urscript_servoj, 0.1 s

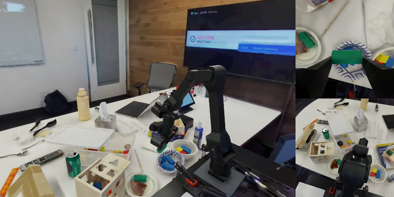R joints -5 105 47 -23 -1 -17, 302 -20 131, 15 1 -99, 22 -98 2, 57. Camera -177 565 659, 68 -66 -34, -69 -73 3
servoj([-0.0809, 1.8321, 0.8148, -0.4050, -0.0256, -0.3005])
rq_move(87)

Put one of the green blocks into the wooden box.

servoj([-0.2721, 1.9413, 1.0326, -0.5081, -0.0246, -0.2280])
rq_move(104)
